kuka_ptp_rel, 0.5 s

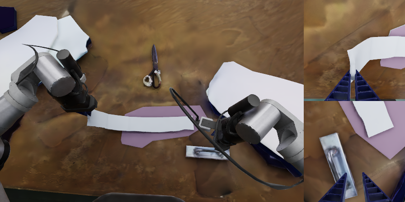R joints -48 -81 37 -113 -90 81 -119, 342 -272 95, 5 23 -97, 95 -31 -2, 29. L joints -73 63 -48 -89 89 99 41, 407 227 141, -1 -5 -100, 8 -100 5, 9. Camera 165 -38 840, 41 2 -91, 4 -100 0

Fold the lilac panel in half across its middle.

R: PTP_REL {A1 -6.87, A2 6.94, A3 2.82, A4 9.10, A5 4.41, A6 4.38, A7 11.67}
R: GRIP(29.7)
L: PTP_REL {A1 -8.20, A2 7.70, A3 -0.78, A4 0.19, A5 11.67, A6 2.11, A7 -0.28}
L: GRIP(0.0)
